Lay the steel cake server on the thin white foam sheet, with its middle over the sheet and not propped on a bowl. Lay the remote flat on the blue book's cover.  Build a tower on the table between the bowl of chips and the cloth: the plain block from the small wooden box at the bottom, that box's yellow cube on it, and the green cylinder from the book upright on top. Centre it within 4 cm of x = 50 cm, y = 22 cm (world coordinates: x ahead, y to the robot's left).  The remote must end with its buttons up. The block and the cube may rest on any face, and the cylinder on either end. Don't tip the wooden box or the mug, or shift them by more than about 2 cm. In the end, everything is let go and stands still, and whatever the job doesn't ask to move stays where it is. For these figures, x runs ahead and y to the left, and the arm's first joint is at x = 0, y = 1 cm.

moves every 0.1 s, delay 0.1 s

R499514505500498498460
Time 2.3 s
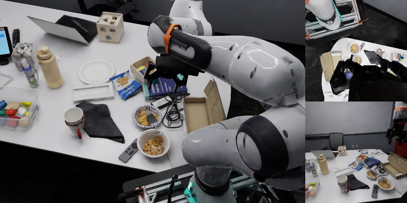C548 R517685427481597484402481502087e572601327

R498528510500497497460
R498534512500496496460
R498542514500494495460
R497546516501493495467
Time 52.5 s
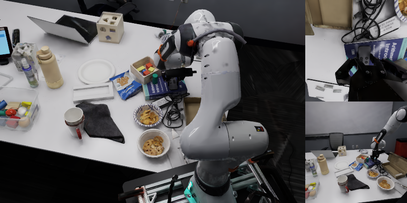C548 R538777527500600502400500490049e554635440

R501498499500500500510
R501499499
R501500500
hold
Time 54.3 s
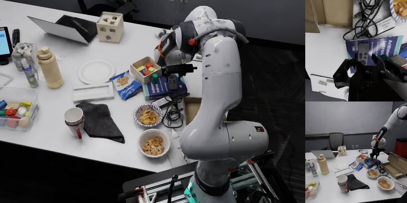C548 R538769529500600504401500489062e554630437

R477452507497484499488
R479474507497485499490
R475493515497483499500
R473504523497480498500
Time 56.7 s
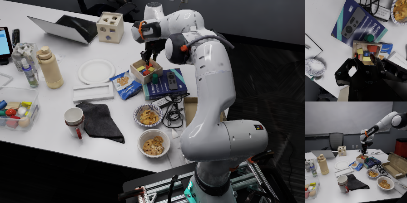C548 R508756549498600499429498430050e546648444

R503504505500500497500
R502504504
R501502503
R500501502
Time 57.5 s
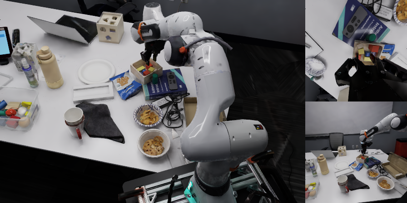C548 R508758550500600499429499429050e545650445

hold
hold
hold
hold
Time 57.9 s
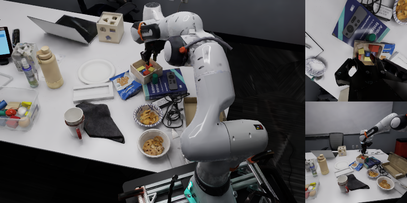C548 R508758550500600500429500430050e545650445

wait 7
R502502498500498500460
R504505498500497500460
R506507498500495500460
R507508498500494500463
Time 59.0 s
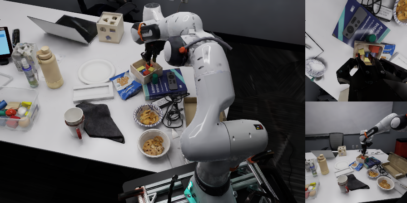C548 R509758550501600499429500430033e545651445

R507509499500493501472
R507509500501492501482
R507510501501492502492
R507511502501492502500
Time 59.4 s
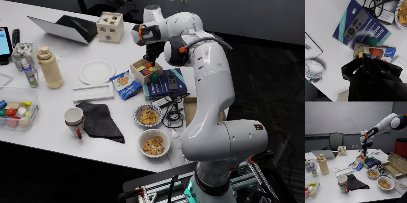C548 R511761548503600498432500427000e545651445

R506511503502492503500
R506511504502492503500
R505512504502491503500
R504513503502491503500
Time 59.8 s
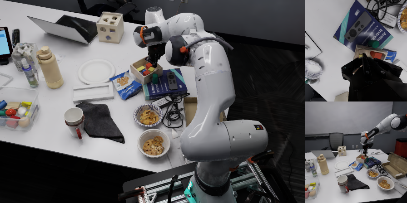C548 R513763547503600497436500424000e546651445

R503513504502492503500
R502513504502493503500
R501512504502494504500
R500511505503495504500
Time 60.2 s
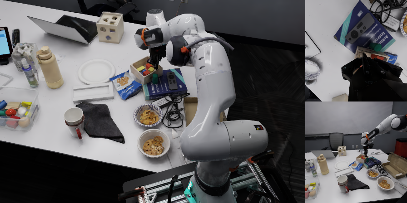C548 R515765547504600497439500420000e547651445

R500510505503496504500
R499510504502496504500
R498510504502497503500
R498510504502497503500
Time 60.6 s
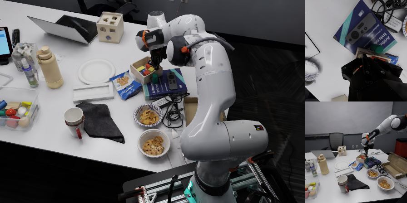C548 R516767546503600497440500420000e548651445

R497509505502497503500
R497507505502497503500
R497506505502497503500
R497505505502497503500
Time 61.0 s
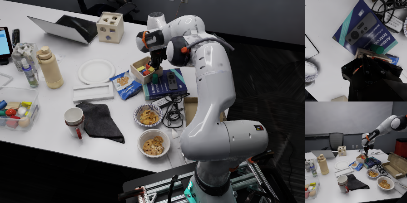C548 R516769546503600497441500420000e548652445

R497505505502497503500
R497505505502497503500
R498504505502498503500
R498503503501498503500
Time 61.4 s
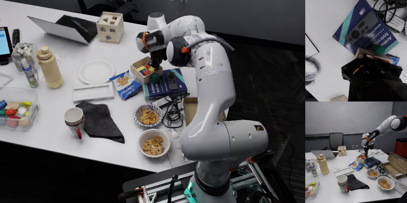C548 R516769547503600499442500419000e548652445

R498502502
R499502500
R499502500
R499502500
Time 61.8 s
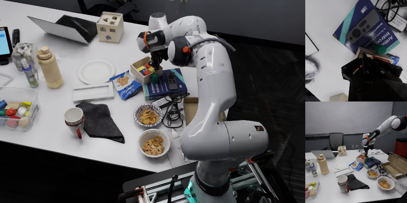C548 R516769548501600499443500418000e549653446

R499502500
R499502499
R498502499500502500500
R497502498500503500500
R496502497500505500500
R495502496500506500500
R494502495500507500500
R494502494500507500500
R493502493499508499500
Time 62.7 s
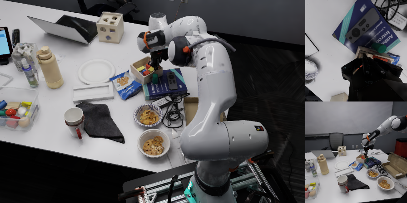C548 R515769548500600500441500419000e549653446

R493502492499508499500
R493502491499508499500
R493502491499508499500
R493502490499508499500
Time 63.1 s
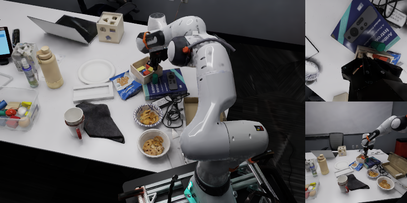C548 R514769548500600500437500422000e548653446

R494502490499508499500
R496502490499506499500
R497502490498505499500
R498502490498504499500
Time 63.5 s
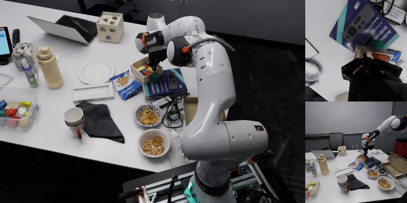C548 R512769548499600501434500424000e548653446

R498502490498504499500
R499502490498504499500
R498502490498504499500
R498502490498504499500
R499502490498504499500
R500498492498504499500
R501495494498504499500
R501493495498501499500
R501492496498498499500
R501493495498492499500
R502493495498487499500
R502493495498489499500
R502493495498493499500
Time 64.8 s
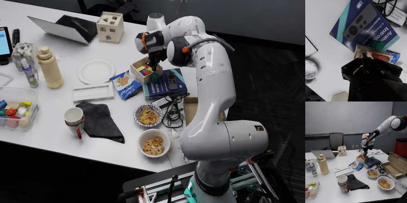C548 R512769548499600501440500420000e548653446

R502493495498497499500
R503493495
R503493496
R503493496
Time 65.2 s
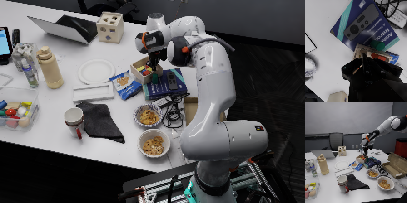C548 R512769548499600501443500418000e548652446

R503493496
R503493497
R502494498
R501495499
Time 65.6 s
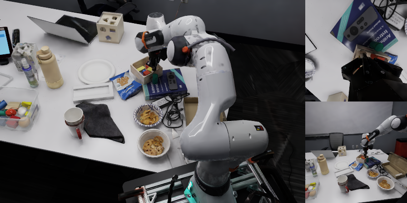C548 R513768547500600499443499418000e548652445

R501498499
hold
hold
hold
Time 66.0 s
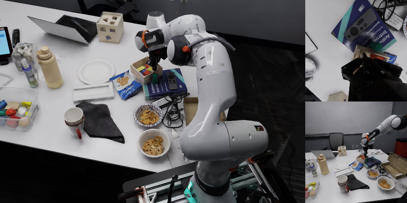C548 R513767547500600499443499418000e548651445

R499500501501500500537
R499500501501500500537
R499500501501500500534
R499500502501500500525
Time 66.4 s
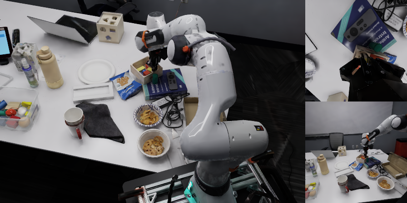C548 R513768546500600499443499417017e548651445

R499500502501500500516
R499500502501500500507
R499500502
R499501502
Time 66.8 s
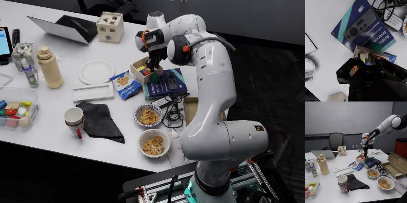C548 R513767546500600499444499417038e548651445

R499501502
hold
hold
hold
hold
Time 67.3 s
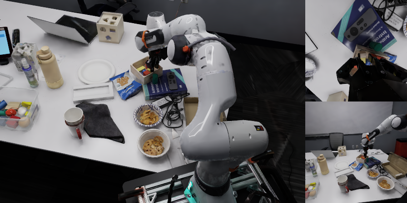C548 R513767547500600499444500417038e548651445

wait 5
R501504500
R501507500500499500500
R500508500
R500510501500498500500
R500511501500497500500
R500511502500497500500
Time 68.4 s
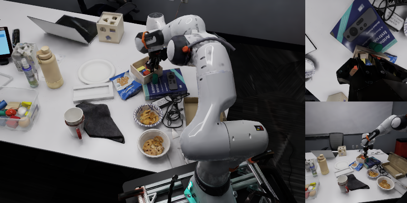C548 R513769546500600499444499417038e548651445

R500508503
R500506504
R500504504
R500503504
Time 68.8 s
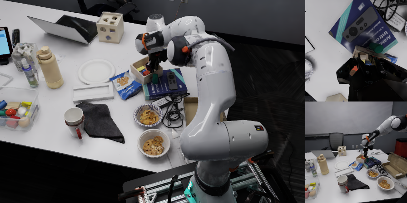C548 R513770545500600499445499417038e548652445

R500503504
R500503504
R500503504
R500502504
R500501503
R500500502
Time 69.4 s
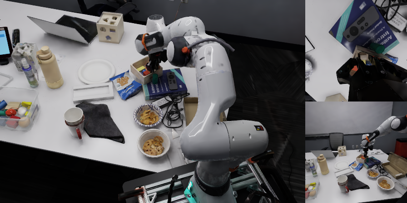C548 R513771546500600499446500416038e548653446

hold
hold
hold
hold
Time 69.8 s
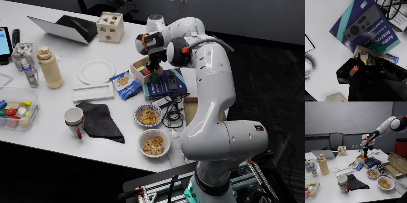C548 R513771547500600500446500416038e548654446

hold
R500500499500500500463
R500500499500500500463
R500500499500500500466
R500500498500500500474
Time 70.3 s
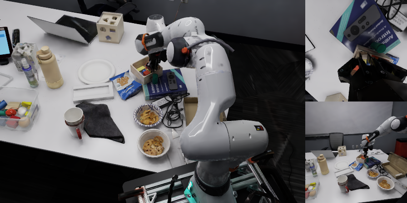C548 R513771547500600500446500416026e548654446

R500500498500500500474
R500500498500500500474
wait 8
R502494498499500500490
R504489498
R505480498
R505471499
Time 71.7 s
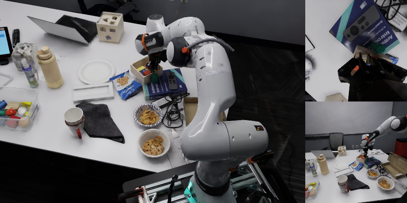C548 R513771546500600500446500416026e548653446

R505459499
R505450497
R499445485
R492444475497500500490
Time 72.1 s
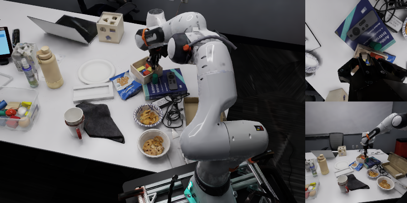C548 R513762548501600501447502415026e548647444

R484459462496501501490
R478473454496502501490
R476486449497502501490
R481492460498503501490
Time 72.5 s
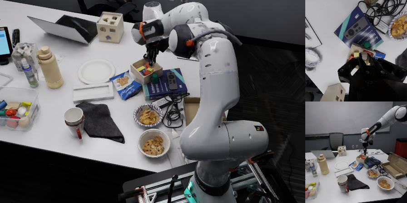C548 R509751539502600500448501414026e548635439

R481494462500503501490
R479493463501503501490
R475492461501503501490
R479491469501503501490
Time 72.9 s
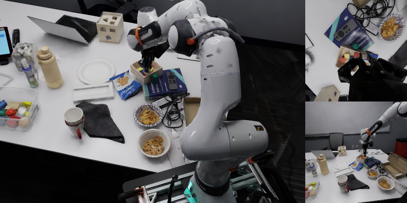C548 R503752527502600498448499414026e547628435

R478490468501503501490
R477489468501503501490
R474490464502503501490
R478490472502503501490
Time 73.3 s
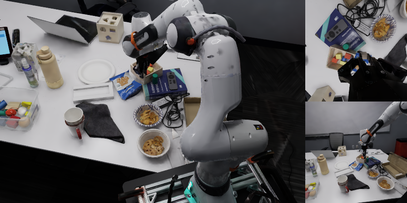C548 R497752517502600497448499415026e545623431

R477490470502503501490
R476490469502502501490
R474490466502502502490
R478490473502502501490
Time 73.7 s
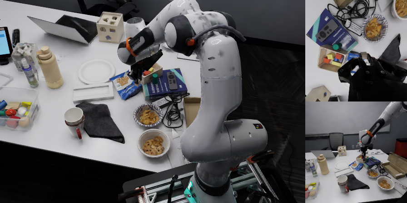C548 R491752506502600498448499415026e543619427

R477489472502503501490
R475489471502503501490
R472490467502503501490
R476490475502502501490
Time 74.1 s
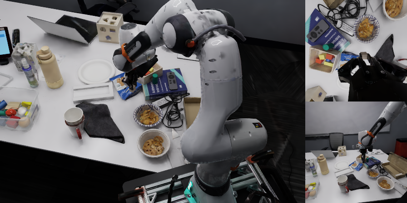C548 R485752496502600498448499415026e541615423

R475490474502502501490
R475491473502502501490
R472492469502503501490
R476492475502503501490
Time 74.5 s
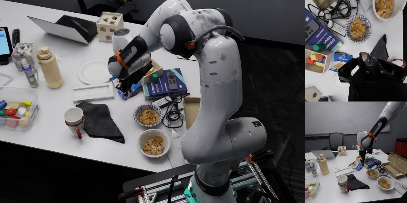C548 R479752485502600497448499415026e539613420

R479501477503502501490
R482511479503502501490
R483520478503502501490
R486516486502502501490
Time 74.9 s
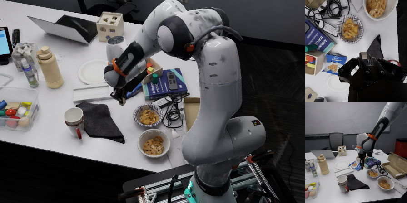C548 R474755476502600498448499415026e536611417

R490524494502502501490
R493531501502502502490
R496540504502502502490
R495535505502502501490
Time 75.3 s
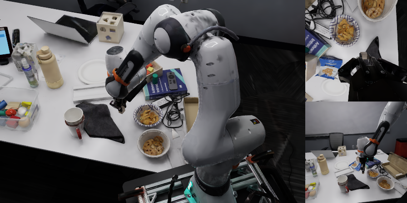C548 R474762470502600498448499415026e534613418

R494534506502502501490e483523514
R492530507502502501490
R490526508502502501490
R490523509502502501490
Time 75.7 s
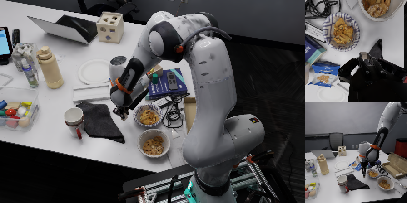C548 R476773467501600498448499415026e531619422

R490519511502502501490
R490516512502502501490
R489513513503502501490
R488512513503502501490
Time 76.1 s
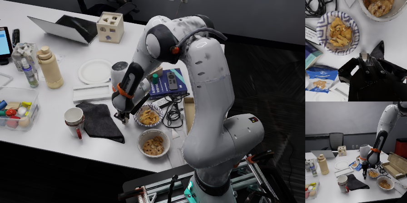C548 R477778466501600497448498415026e529622424

R488511513503502501490
R489511512502502501490
R489511513502502501490
R489509514502502500490
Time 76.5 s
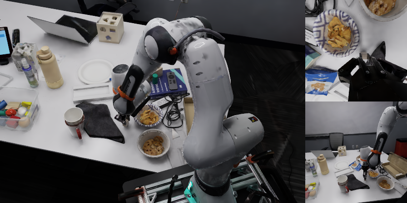C548 R477781465501600498448498415026e528624425

R488506514502502500490
R487504514503502500490
R487502514503502501490
R488502514503502501490
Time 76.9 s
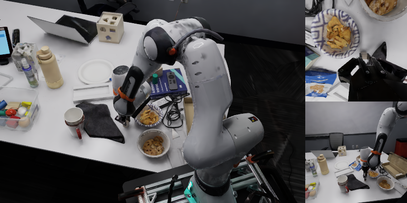C548 R477783465501600497447499415026e527625426

R488502514
R490502512
R493502509
R496502505
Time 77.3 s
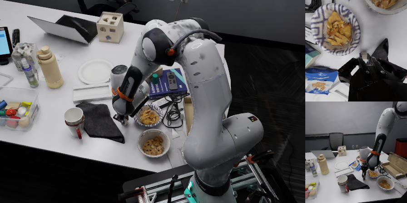C548 R475783468500600500446500416026e526626426

R499501502
hold
R501499499
R502499498
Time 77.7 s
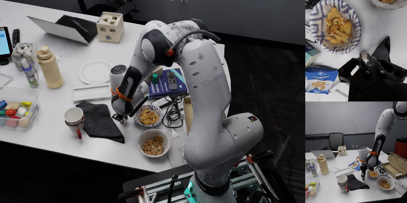C548 R474784469500600500446500416026e526627426

R502499498
R502499498
R502499498
R502499498
R502499498
R502499498
R501499498
R501499498
R501499498
R501499498
R501499498
R501499499
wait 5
R500499500500500500524
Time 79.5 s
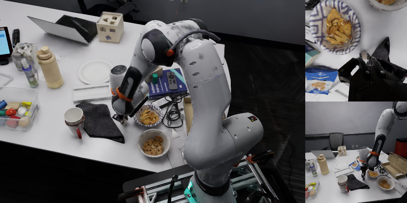C548 R474784468500600500446500416026e526627426

R500499500500500500524
R500499501500500500524
R500499501500500500516
R500499501500500500508
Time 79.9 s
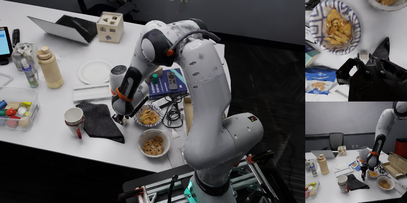C548 R474784468500600500446500416046e526627426

hold
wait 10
R501483499
R502466498
R506448504
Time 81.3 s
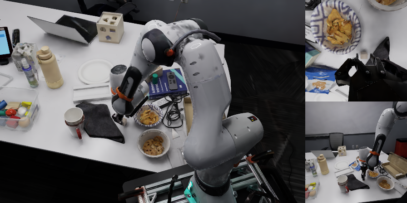C548 R474782469500600500446500416050e527625425

R510436510
R515445521
R519459529
R519475533498497501500
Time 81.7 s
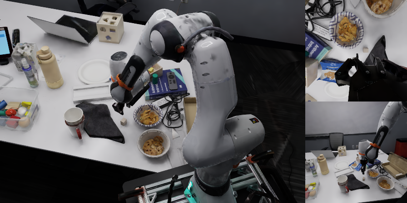C548 R477766475501600501445502417050e533617421

R517485536498497501500
R512489540497497501500
R509490542498497502500
R506491544498497502500
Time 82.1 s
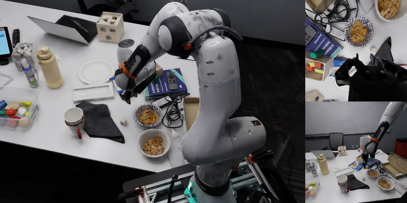C548 R485760485503600502445503416050e538614421

R506494545498498503500
R505496545497498503500
R506499547497498503500
R506501548497497503500
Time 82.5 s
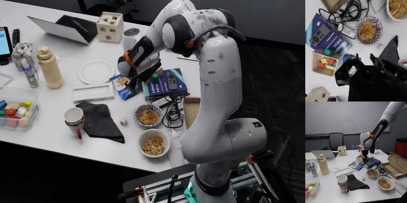C548 R491755498503600502446503416050e542615424

R506502549497497503500
R506505549498497503500
R506507550498498503500
R507508550498498503500
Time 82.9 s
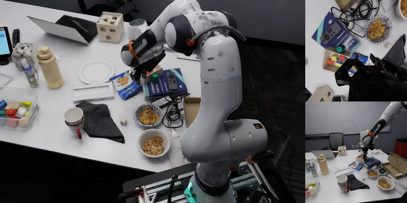C548 R496753511503600502446503416050e544619428

R508510551498498503500
R509512552498497503500
R509514552498497503500
R510515553498498503500
